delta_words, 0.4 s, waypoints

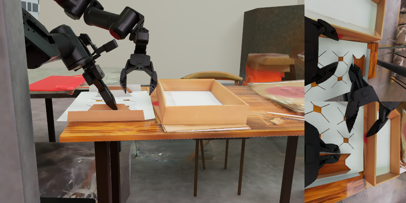R -134 273 978, 50 87 3, 6 0 -100, 2. L -57 248 1065, -5 86 -51, -99 -10 -7, 87. Camera 292, 0 25 97, 100 0 0

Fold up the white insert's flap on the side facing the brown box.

R left 9 up 1 near 1 ccw 1 close 2 L right 1 up 1 near 2 tipaway 0 open 1
